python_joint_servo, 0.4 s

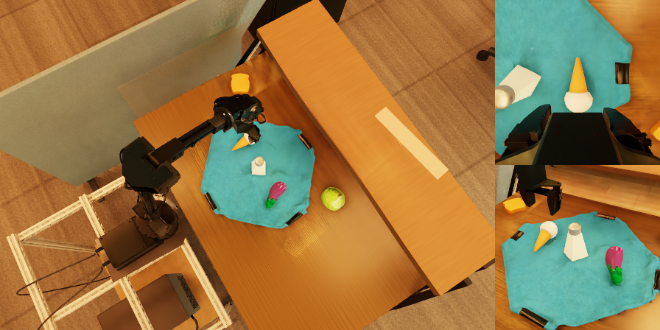R joints 13 10 14 0 66 -166, 316 73 95, -2 0 -100, 2 100 0, 55. Camera 126 -223 986, 15 23 -96, 84 -54 0
arm.servo_j([0.224, 0.170, 0.240, 0.008, 1.146, -2.901])
arm.gripper.move(0.055)

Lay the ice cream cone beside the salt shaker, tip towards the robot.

arm.servo_j([0.224, 0.163, 0.235, 0.007, 1.159, -2.895])
arm.gripper.move(0.056)
